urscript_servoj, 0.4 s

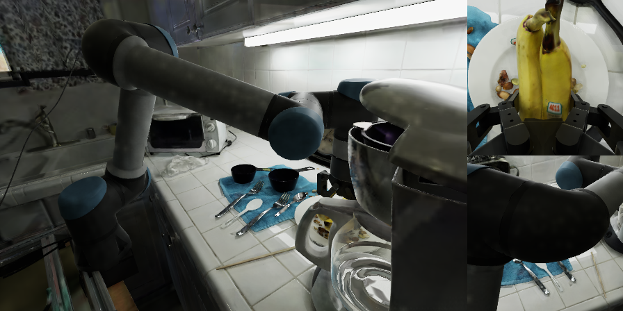R joints -232 -64 85 -111 -90 -55, 503 -433 44, 0 1 -100, 5 -100 -1, 63. Camera 68 -681 402, 48 79 -39, 83 -55 -8
servoj([-4.0570, -1.1211, 1.4860, -1.9312, -1.5681, -0.9651])
rq_move(67)

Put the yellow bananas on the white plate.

servoj([-4.0567, -1.1104, 1.5034, -1.9612, -1.5681, -0.9650])
rq_move(22)
